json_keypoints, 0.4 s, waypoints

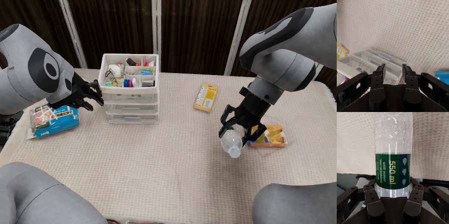R 309 -153 163, -49 44 -75, -32 -89 -32, 57. L 390 304 198, 20 -33 -92, -30 88 -37, 34. Camera -110 19 793, 63 4 -77, 7 -100 0
{"right": {"points": [367.8, -206.1, 253.3, 321.4, -118.6, 175.4, 297.1, -187.3, 150.7]}, "left": {"points": [366.5, 343.1, 309.3, 382.3, 327.8, 188.3, 398.7, 280.2, 208.6]}}

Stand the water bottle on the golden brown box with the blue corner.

{"right": {"points": [429.8, -306.1, 233.5, 377.4, -206.1, 188.4, 351.2, -232.0, 177.7]}, "left": {"points": [365.1, 342.6, 308.8, 382.0, 327.5, 187.9, 397.8, 279.6, 208.3]}}
